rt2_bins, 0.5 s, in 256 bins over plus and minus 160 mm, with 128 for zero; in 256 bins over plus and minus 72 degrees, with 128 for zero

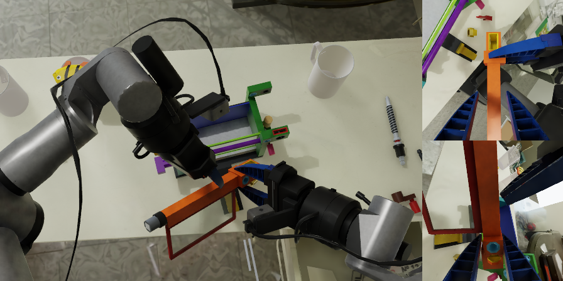R 344 -25 172, 43 73 -53, 73 7 68, 31. L 328 39 220, -33 -45 -83, -48 -67 56, 43. Camera 138 31 1125, 28 1 -96, 2 -100 0

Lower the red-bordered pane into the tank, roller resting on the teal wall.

0 128 128 128 128 128 128 226 122 119 111 128 128 128 145
